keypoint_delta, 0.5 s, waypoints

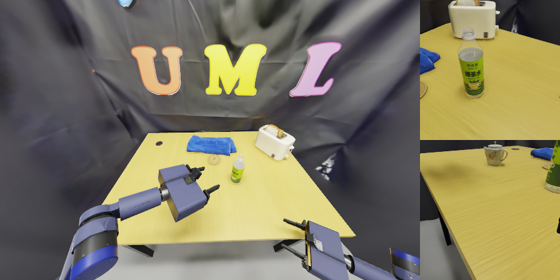R 291 558 122, -85 17 49, 50 -1 87, 82. L -6 365 237, 77 34 54, 57 0 -82, 82. Base. Camera 650, 0 63 78, 100 0 0

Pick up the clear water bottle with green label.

R500500500500500500500500500 L500500500500500500500500500 B524500500
